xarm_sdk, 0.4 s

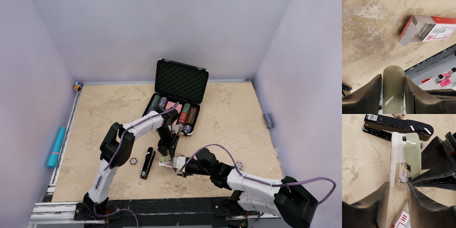R 169 -37 96, 25 87 -43, 94 -10 34, 24. L 226 -16 55, -38 -30 -87, -25 -87 41, 28. Camera -147 -5 1000, 55 -2 -83, -3 -100 1
right.set_servo_cartesian([169.0, -37.2, 95.8, 141.9, -56.5, 117.3])
right.set_gripper_position(236)
left.set_servo_cartesian([225.5, -16.3, 55.3, 154.6, 15.0, -23.1])
left.set_gripper_position(273)

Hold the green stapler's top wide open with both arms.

right.set_servo_cartesian([168.7, -37.0, 95.8, 142.0, -56.7, 117.1])
right.set_gripper_position(233)
left.set_servo_cartesian([223.4, -15.4, 56.2, 154.5, 15.7, -23.3])
left.set_gripper_position(0)
